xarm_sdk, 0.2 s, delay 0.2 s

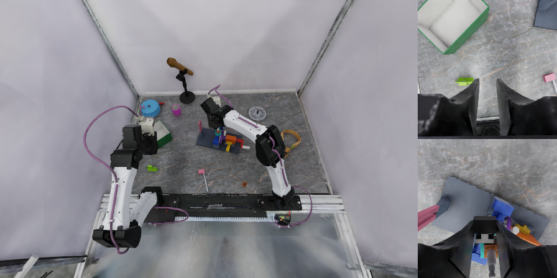R 406 12 128, 60 8 -80, 15 -99 1, 30. L 216 294 236, 71 -6 -70, -10 -99 -1, 22. Camera -173 0 971, 50 5 -87, 1 -100 -5
right.set_servo_cartesian([405.7, 11.6, 128.1, 179.1, -36.9, 9.1])
right.set_gripper_position(301)
left.set_servo_cartesian([216.1, 294.4, 235.6, -179.3, -45.2, -6.3])
left.set_gripper_position(221)

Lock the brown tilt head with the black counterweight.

right.set_servo_cartesian([403.9, 9.9, 120.4, 177.6, -36.7, 9.9])
right.set_gripper_position(0)
left.set_servo_cartesian([216.1, 294.2, 235.6, -179.3, -45.2, -6.3])
left.set_gripper_position(223)
